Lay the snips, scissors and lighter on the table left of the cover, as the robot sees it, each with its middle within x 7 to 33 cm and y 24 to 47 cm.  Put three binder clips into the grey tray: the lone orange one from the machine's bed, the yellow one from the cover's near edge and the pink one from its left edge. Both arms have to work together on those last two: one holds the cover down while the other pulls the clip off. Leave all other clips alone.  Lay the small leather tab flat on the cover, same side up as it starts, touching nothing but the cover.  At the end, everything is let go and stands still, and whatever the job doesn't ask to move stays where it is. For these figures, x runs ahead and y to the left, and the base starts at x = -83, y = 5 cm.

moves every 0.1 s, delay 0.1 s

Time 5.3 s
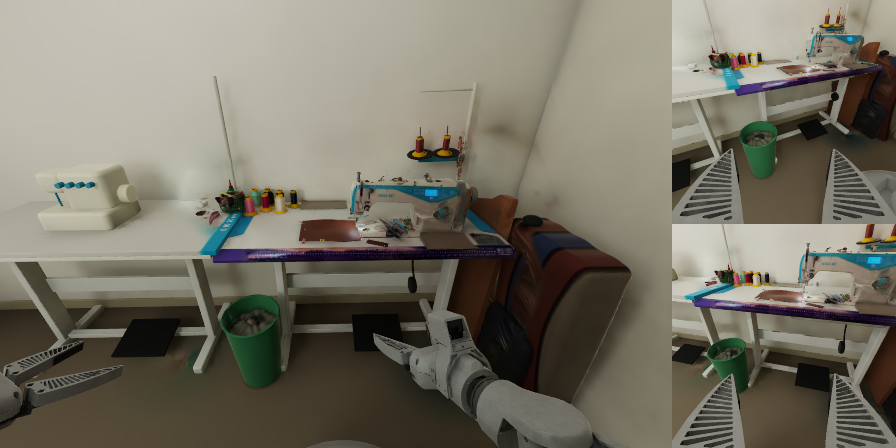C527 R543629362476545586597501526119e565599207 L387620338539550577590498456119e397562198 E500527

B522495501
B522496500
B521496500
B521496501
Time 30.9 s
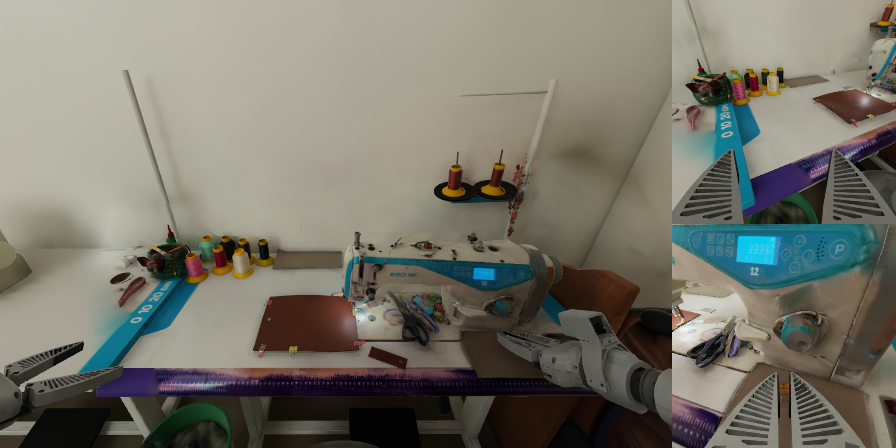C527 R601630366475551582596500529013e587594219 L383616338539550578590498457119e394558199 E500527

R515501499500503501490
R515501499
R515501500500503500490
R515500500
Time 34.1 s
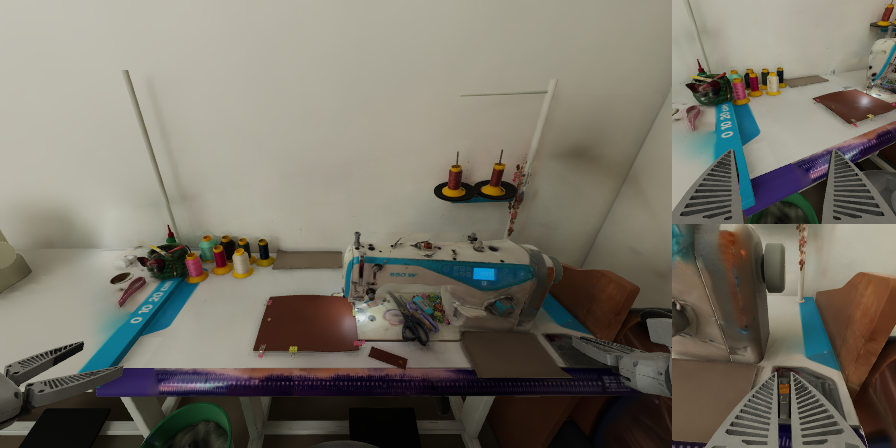C527 R645631362495551586600501505013e593594225 L383616338539550578590498457119e394558199 E500527

R510503501500502500490
R511506501
R514508500500503500490
R514509500
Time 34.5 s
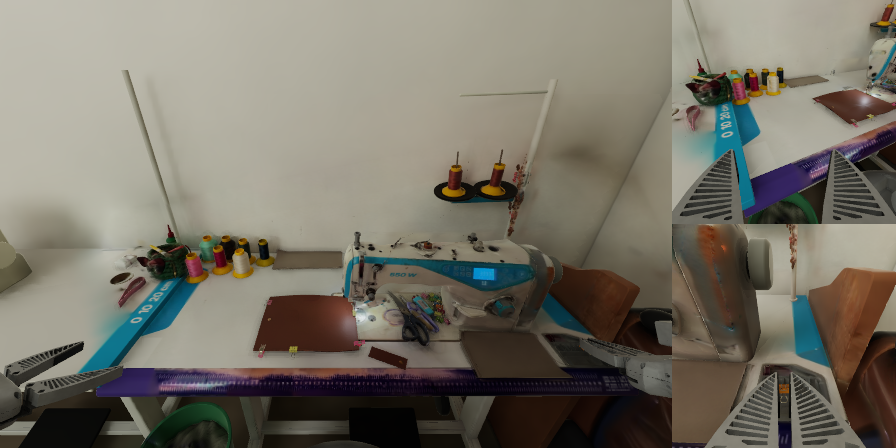C527 R649633362497551586600501503013e593594226 L383616338539550578590498457119e394558199 E500527

R510506500
R505509500
R502513501
R501517500
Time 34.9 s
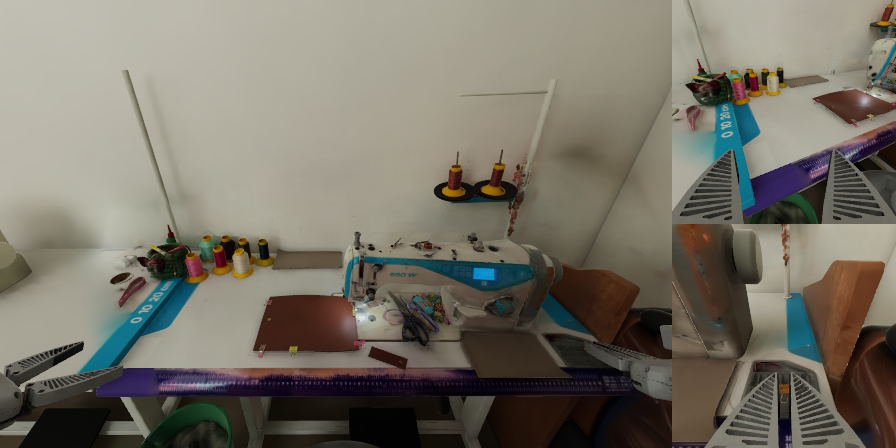C527 R652636362498551586600501502013e593594226 L383616338539550578590498457119e394558199 E500527

R501512500
R500511500
R499512501
R499510500
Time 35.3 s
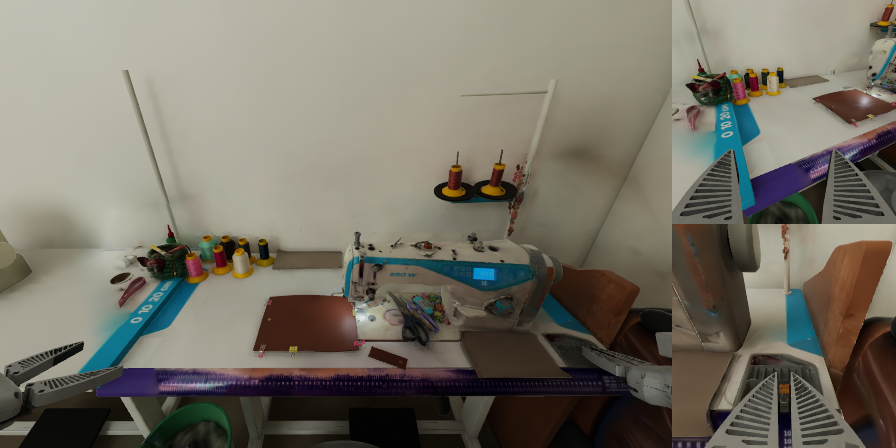C527 R652641362498551586600501502013e592595227 L383616338539550578590498457119e394558199 E500527

R500505500
R500503500
R500503500500501500514
R500503500500501500510
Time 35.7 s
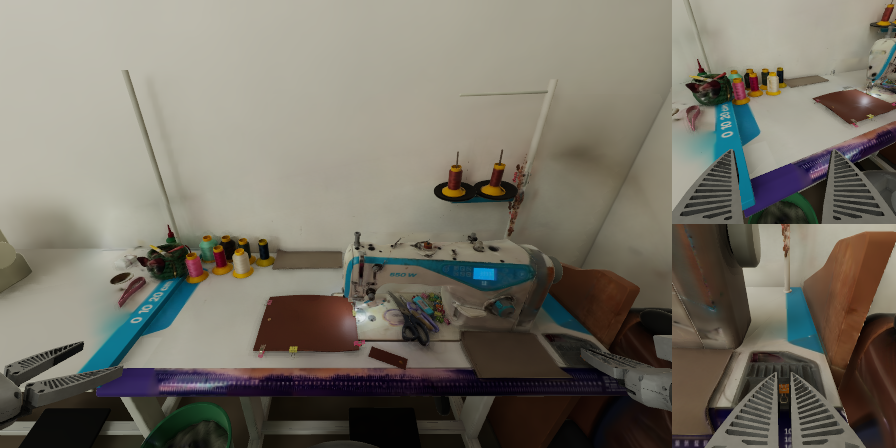C527 R652641362498551586600501502013e592595227 L383616338539550578590498457119e394558199 E500527

R500502500500501500508
hold
hold
hold
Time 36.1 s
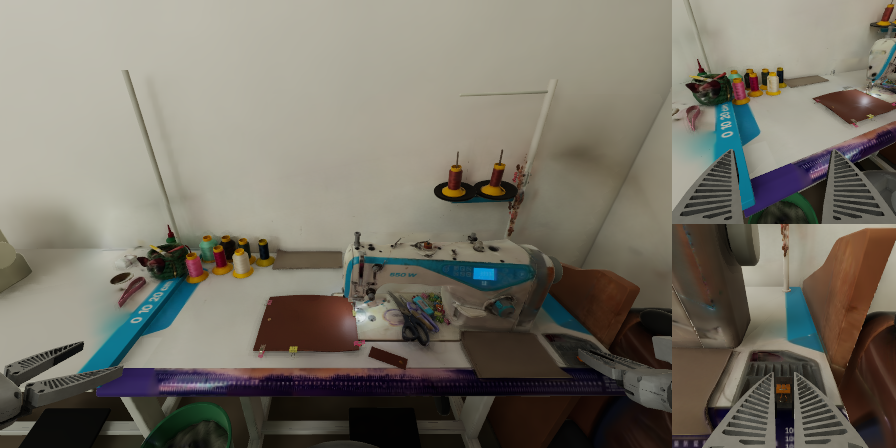C527 R652642362499551586600501501021e591595227 L383616338539550578590498457119e394558199 E500527

R500494500
R500488500
R502485500
R501489499
R501488499
